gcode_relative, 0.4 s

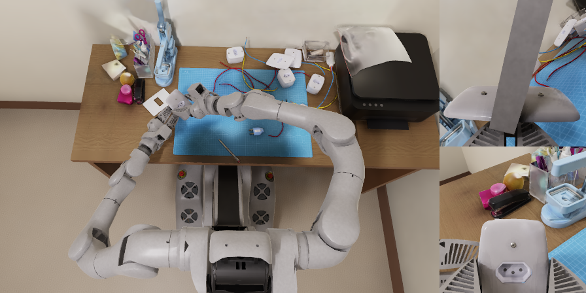R 580 203 117, 36 66 -66, 83 -55 -9, 83. L 589 222 85, 88 -45 -16, -45 -69 -57, 12. Camera -15 55 1252, 34 -1 -94, 1 -100 2

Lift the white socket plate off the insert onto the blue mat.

T1 G91 G1 X-1.3 Y-2.5 Z4.6 A0.0 B0.0 C0.0 S76.4
T2 G91 G1 X0.0 Y0.0 Z0.0 A0.0 B0.0 C0.0 S0.0
